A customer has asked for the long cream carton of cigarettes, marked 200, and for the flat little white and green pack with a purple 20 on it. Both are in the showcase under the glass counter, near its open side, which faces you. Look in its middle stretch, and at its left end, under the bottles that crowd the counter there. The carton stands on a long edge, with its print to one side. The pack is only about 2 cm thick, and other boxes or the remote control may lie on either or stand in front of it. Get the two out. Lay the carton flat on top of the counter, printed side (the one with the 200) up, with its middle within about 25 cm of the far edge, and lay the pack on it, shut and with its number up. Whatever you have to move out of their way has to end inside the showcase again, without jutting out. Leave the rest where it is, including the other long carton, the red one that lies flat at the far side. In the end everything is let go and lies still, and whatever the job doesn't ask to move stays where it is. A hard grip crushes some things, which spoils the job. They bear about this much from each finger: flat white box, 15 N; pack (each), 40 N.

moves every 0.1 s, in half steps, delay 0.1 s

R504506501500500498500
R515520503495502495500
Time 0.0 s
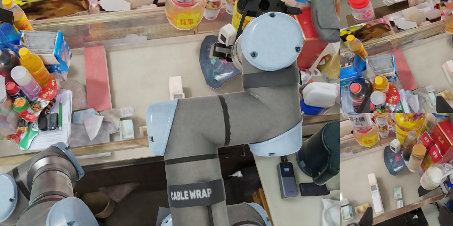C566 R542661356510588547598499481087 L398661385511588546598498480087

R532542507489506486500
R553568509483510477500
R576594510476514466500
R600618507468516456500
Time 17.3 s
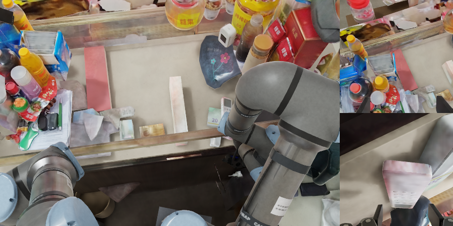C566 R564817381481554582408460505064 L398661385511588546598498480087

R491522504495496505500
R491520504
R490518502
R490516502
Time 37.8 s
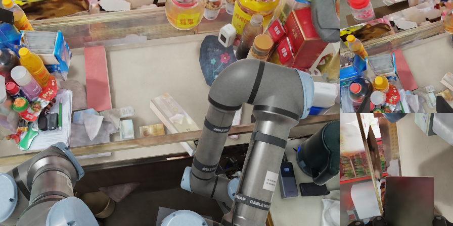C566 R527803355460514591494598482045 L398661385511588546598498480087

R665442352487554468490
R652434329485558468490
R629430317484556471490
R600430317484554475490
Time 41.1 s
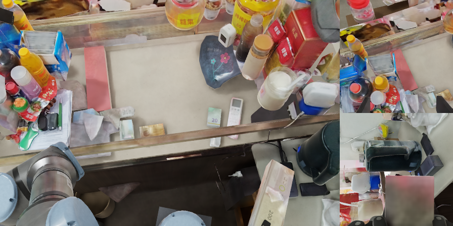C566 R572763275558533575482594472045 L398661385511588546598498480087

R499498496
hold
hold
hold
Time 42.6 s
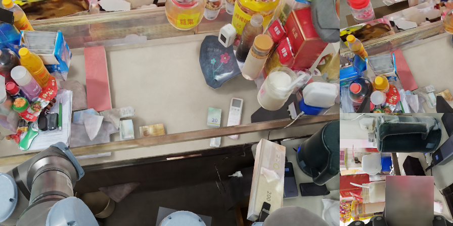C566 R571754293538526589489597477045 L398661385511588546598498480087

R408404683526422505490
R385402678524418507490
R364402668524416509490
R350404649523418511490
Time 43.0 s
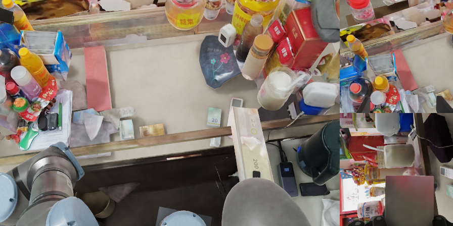C566 R560742315506516598493599484044 L398661385511588546598498480087

R343410627521422512490
R346418604517428513490
R357430579515436511490
R380442558510446510490
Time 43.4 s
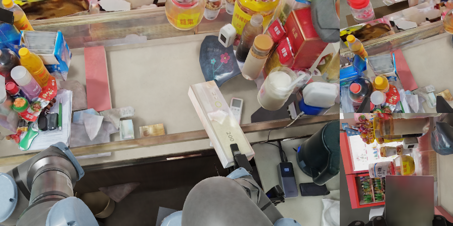C566 R542732330474507596492599490044 L398661385511588546598498480087

R408458538508460507490
R439472523505474503490
R466484513502486502490
R483490506502494500490
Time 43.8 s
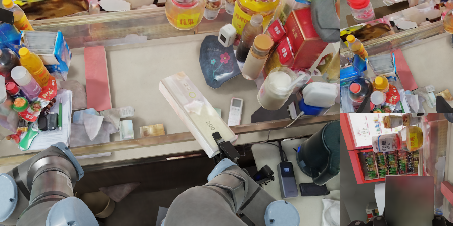C566 R531727334459504591491599492044 L398661385511588546598498480087

R493494504
R497496503
hold
hold
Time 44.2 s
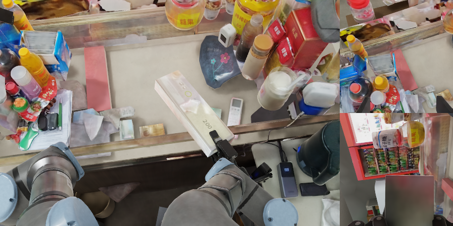C566 R530727335458504591491599492044 L398661385511588546598498480087

hold
hold
hold
hold
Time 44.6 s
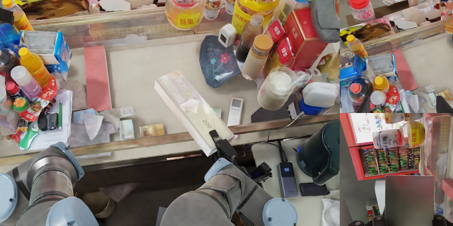C566 R530727335458503591491599492044 L398661385511588546598498480087

R504502507
R511504532
R521508571498500498490
R527514619497500497490
R528522670495500495490
R515534716494500491490
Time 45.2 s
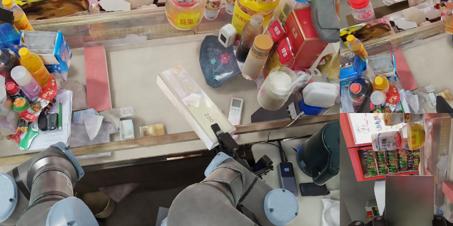C566 R533728344458505591492599491044 L398661385511588546598498480087

R491548757492500490490
R483542708494500491490
R452554727494500489490
R418564738495500487490
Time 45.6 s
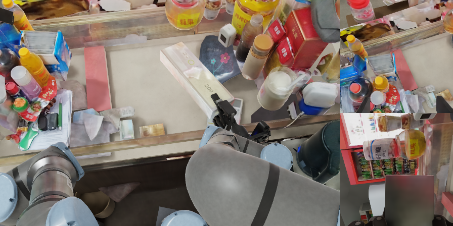C566 R533732372459509591496599488044 L398661385511588546598498480087

R426554690496500489490
R392566705495500487490
R360576706497500484490
R381562660498500488490
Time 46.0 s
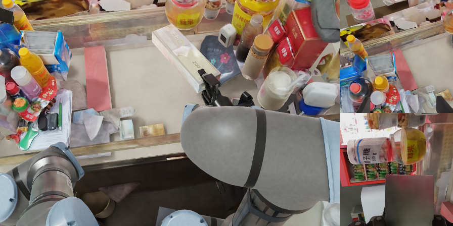C566 R522740397459513590501599486044 L398661385511588546598498480087

R354570660497498486490
R341574646497498486490
R331576636499498486490
R336570615499500486490
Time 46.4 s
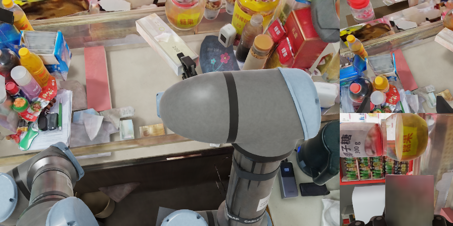C566 R505748416460516590506599485044 L398661385511588546598498480087

R368556583500500490490
R409538554500500492490
R445524530
R471512516
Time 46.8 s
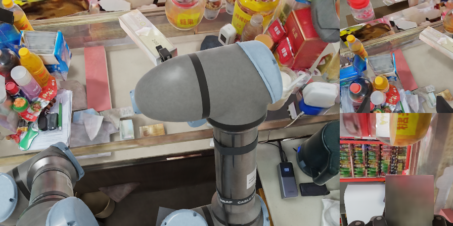C566 R490754426460518590511598485044 L398661385511588546598498480087

R485506507
R495504503
R498502502
hold
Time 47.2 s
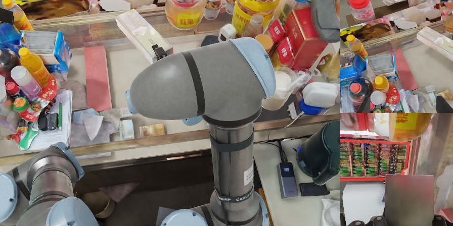C566 R488755427461518590511598485044 L398661385511588546598498480087

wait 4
R500512500
R500524500
R500528500
R500530500
R500526500
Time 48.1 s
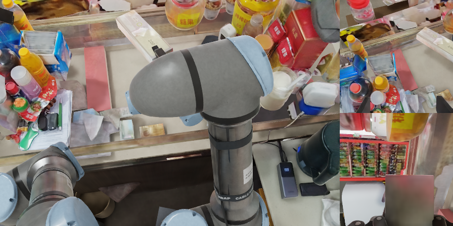C566 R488758427461518590512598485044 L398661385511588546598498480087

R498522502488500492540
R497518505476500485540
R497518503464500475540
R496518501457500470540
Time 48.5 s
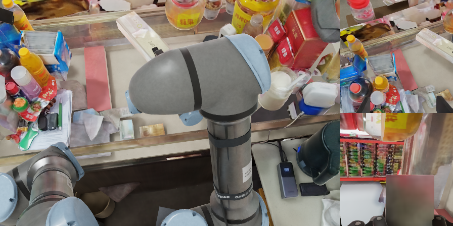C566 R488760428461524589515597480045 L398661385511588546598498480087

R501522494452500467540
R504520491452500467527
R509518484457500470511
R513516477464500475500
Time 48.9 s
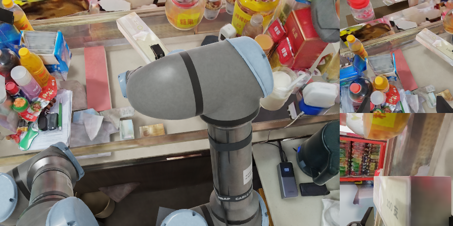C566 R488764427466547582528588461084 L398661385511588546598498480087

R517508472476500483500
R520504469485500489500
R522500469492500493500
R522498469
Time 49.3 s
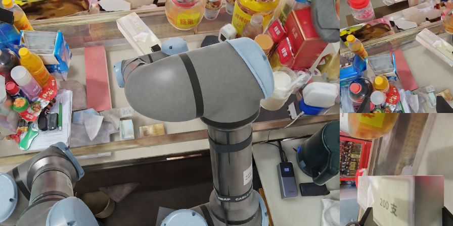C566 R490765424470557577534582453087 L398661385511588546598498480087

R524500466
R522498467
R517498474
R517494476
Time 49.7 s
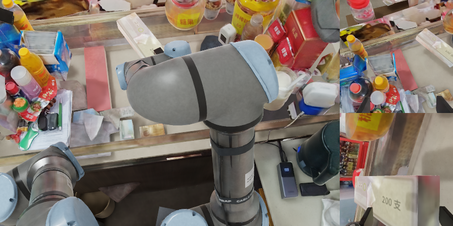C566 R493765420470558576534581452087 L398661385511588546598498480087

R515490476
R515482476
R514476479
R514470479
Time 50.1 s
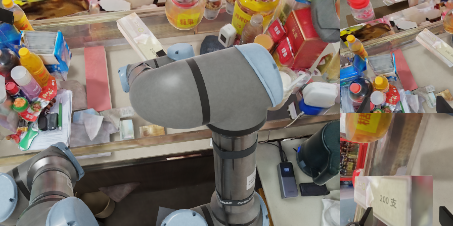C566 R495764418470557576534581452087 L398661385511588546598498480087

R514468481
R512466481
R512466481
R509474484
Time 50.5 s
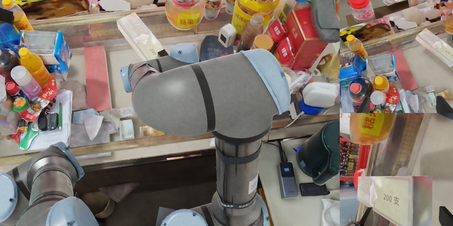C566 R496760416470557576534581452087 L398661385511588546598498480087

R506482489
R505490493
R503494495
R502496498
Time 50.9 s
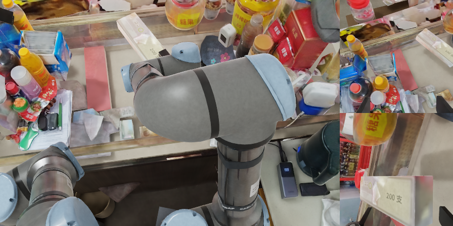C566 R497758414470557576534581452087 L398661385511588546598498480087

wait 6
R511502496499502504500
R543502481497510513500
R589504457491522526500
R640504425486536542500
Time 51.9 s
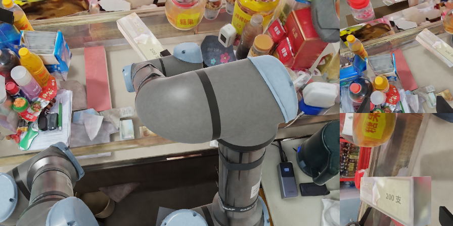C566 R500758413470557576531581451087 L398661385511588546598498480087

R685502387484550559500
R715500346481562574500
R671500370484552561500
R674496338484558571500
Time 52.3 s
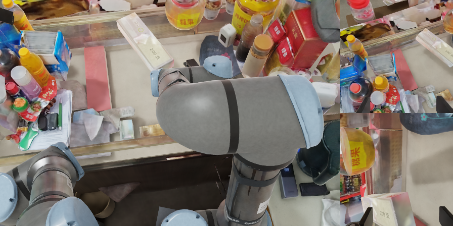C566 R523758399473556578499581442087 L398661385511588546598498480087

R666492309486566579500
R628492342489554564500
R624488312491560573500
R609484291493564581500
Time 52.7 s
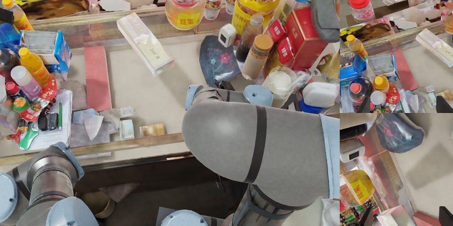C566 R541757379476553581463572442087 L398661385511588546598498480087

R594480267497570591500
R571474258500572594500
R543472270503568591500
R518470298505562583500
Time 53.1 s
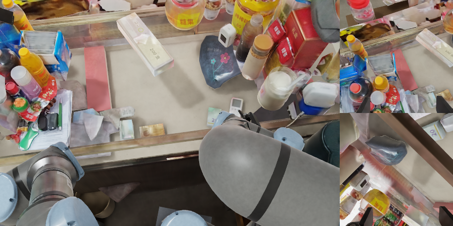C566 R552755352482547586425550457087 L398661385511588546598498480087

R502474336506550568500
R493480381507538552500
R492486424505524534500
R493492457504514520500
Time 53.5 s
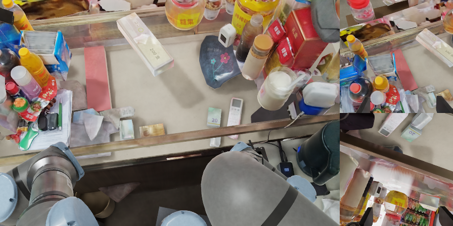C566 R553752333488541591407528475087 L398661385511588546598498480087

R495496478502506510500
R498498490
R499498496
hold
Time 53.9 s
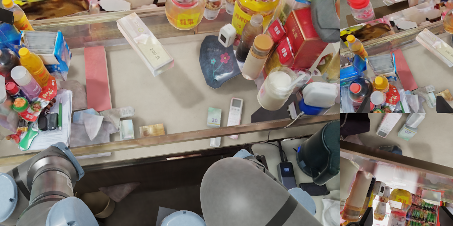C566 R552751330489539591405524478087 L398661385511588546598498480087

hold
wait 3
R503508505498502500500
R508528517497502503500
R513560534491506506500
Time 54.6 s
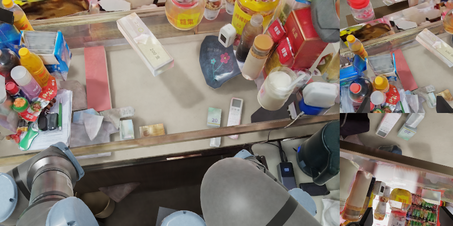C566 R553752330489539591405524478087 L398661385511588546598498480087

R516596554486508509500
R515632572482512512500
R512662587481516514500
R504684597481520514500
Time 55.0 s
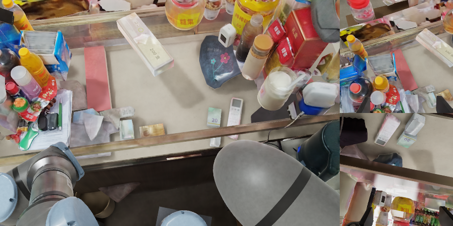C566 R555764337491545589404518481087 L398661385511588546598498480087

R495696599481524516500
R481700594485526515500
R471694584487528515500
R463682567493530516500
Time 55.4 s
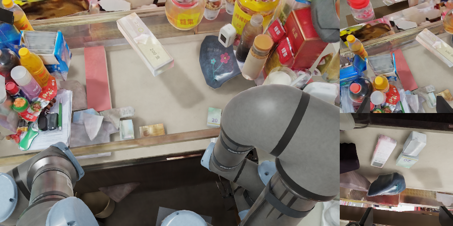C566 R554788349496551586401511489087 L398661385511588546598498480087

R460662551497530515500
R460640535501528514500
R465614520503524514500
R471588510504520511500
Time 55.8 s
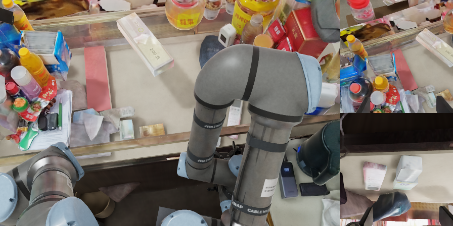C566 R549807355503552585400505501087 L398661385511588546598498480087

R480562502504514509500
R488538501503510505500
R494522499503506503500
R498510498
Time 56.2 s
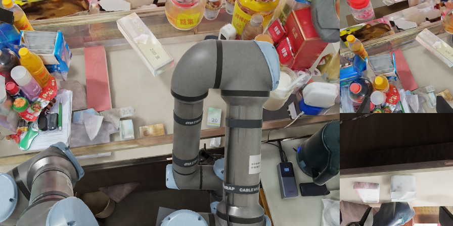C566 R547814356506551586400501507087 L398661385511588546598498480087

R500504500
R500502500
hold
hold
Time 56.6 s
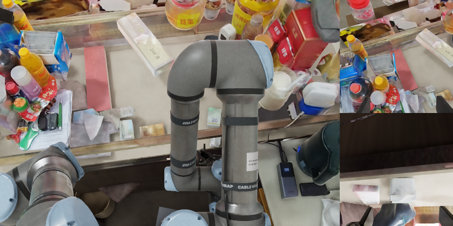C566 R547815356507551586400500508087 L398661385511588546598498480087

hold
hold
hold
R502504508500502500471
R501508516500504500471
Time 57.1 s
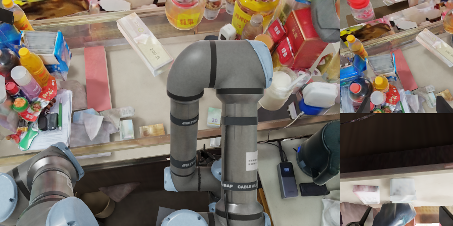C566 R547815356507551586400500508087 L398661385511588546598498480087

R503514524500506500471
R504516528500506500490
R505518532500506500478
R503520532498508500495
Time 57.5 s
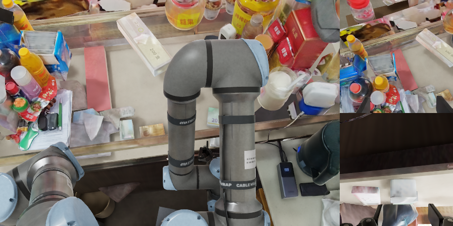C566 R547816359509550586401500510058 L398661385511588546598498480087

R503520534498508500500
R503520534500508500500
R505520534500508500500
R505520534500506500500
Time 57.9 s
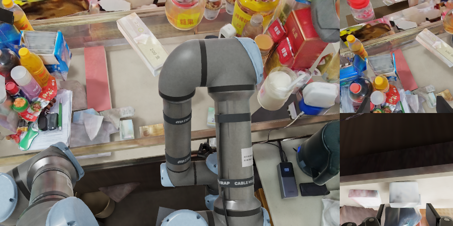C566 R548819363512551585401500513058 L398661385511588546598498480087

R505520532
R505522532
R505522532
R505522532
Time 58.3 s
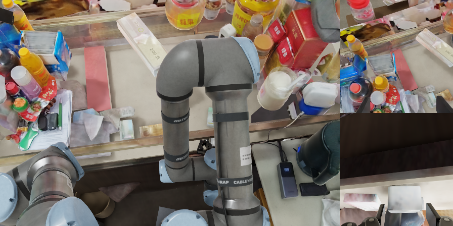C566 R548821367513551585401500515058 L398661385511588546598498480087

R491518524
R479512519
R472508512
R465504507500498500500
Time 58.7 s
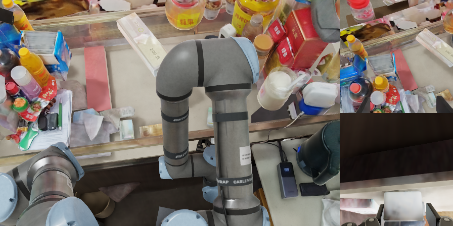C566 R547823370513551585401500515058 L398661385511588546598498480087

R460502506
R462500504
R460500502500496498500
R458500503
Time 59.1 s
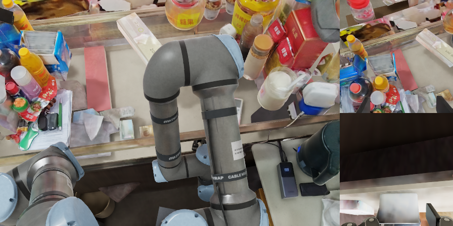C566 R542823371512551585401500514058 L398661385511588546598498480087

R462500502
R460500502
R458500503
R462500502500498500500
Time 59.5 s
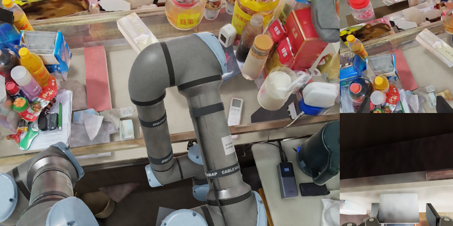C566 R538823371512551585401501513058 L398661385511588546598498480087

R460500502
R458500503
R462500504500496500500
R460500502
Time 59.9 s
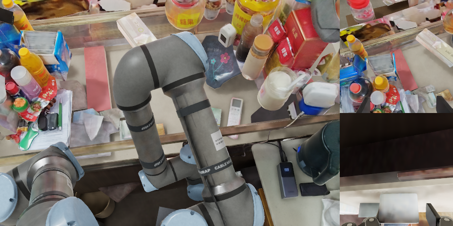C566 R532823372511551586401501512058 L398661385511588546598498480087

R458500503
R462500502
R460500502
R458500503500498500500
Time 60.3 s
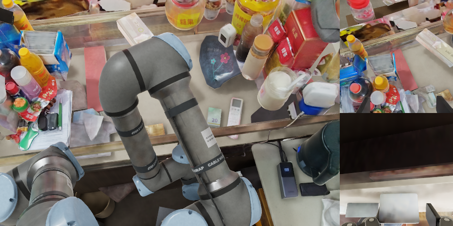C566 R528823372510551586401501511058 L398661385511588546598498480087

R462500502
R460500502500496500500
R458500505
R462500504
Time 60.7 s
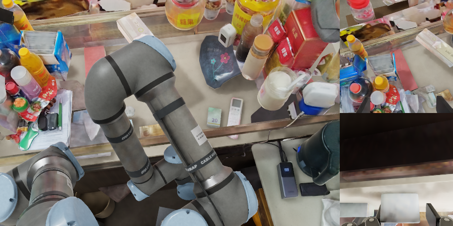C566 R523823373509551586401501510058 L398661385511588546598498480087

R476488501
R489478496
R499472496498500500500
R503464493
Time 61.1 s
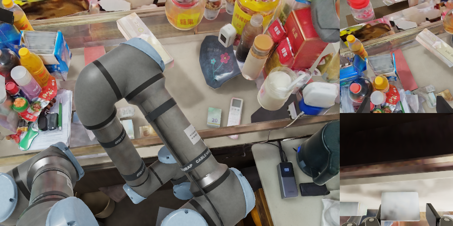C566 R520822372509551586400501509058 L398661385511588546598498480087

R504458491
R504460491496500501500
R515466493
R524472497
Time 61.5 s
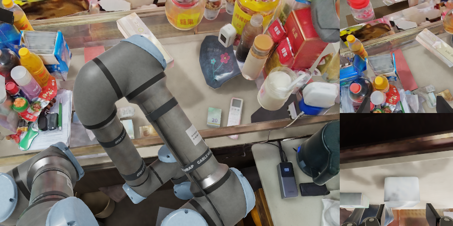C566 R521818372509552585400501509058 L398661385511588546598498480087

R527480500
R534486505498500500518
R538492506498500500518
R539494508498500500518
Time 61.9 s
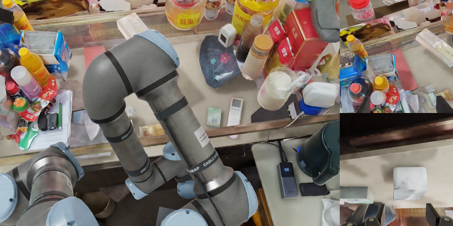C566 R524816372509553585400501510058 L398661385511588546598498480087

R541496510500500500518
R543498511500500500511
R541498510
R541498512
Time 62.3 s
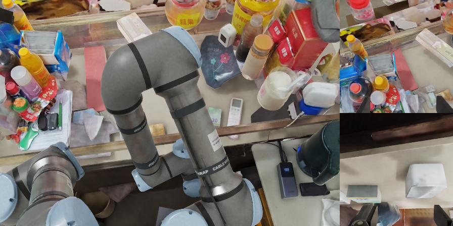C566 R529815373509553584400501510076 L398661385511588546598498480087

R543498511
R539498510
R539500510
R537500511500502500500
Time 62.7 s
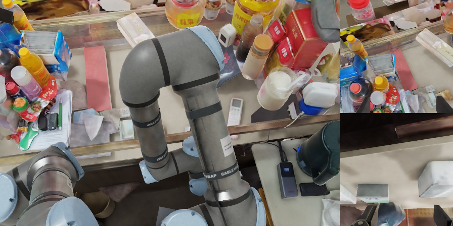C566 R534815374509553584400501510076 L398661385511588546598498480087

R535500509
R533498509
R530498508
R526498509
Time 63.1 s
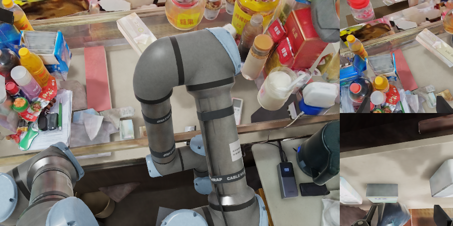C566 R538816374509553584401501511076 L398661385511588546598498480087

R524498507
R522498508
R520498506
R518498506
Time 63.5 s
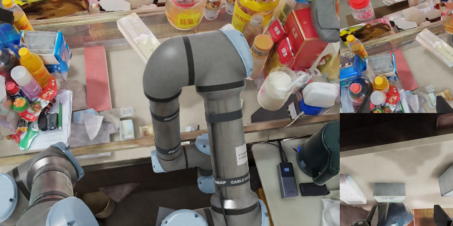C566 R541816375510553584401501511076 L398661385511588546598498480087

R515498505
R513498505
R513498503
R511498504
